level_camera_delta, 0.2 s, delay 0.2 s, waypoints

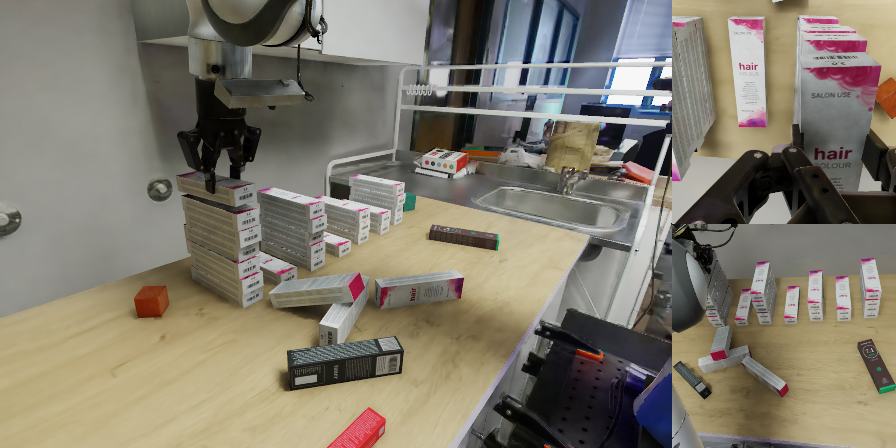R -188 154 593, -11 99 10, -63 1 -78, 45. Camera 365, 1 35 94, 100 -2 0

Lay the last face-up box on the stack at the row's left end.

R500510497499501502467
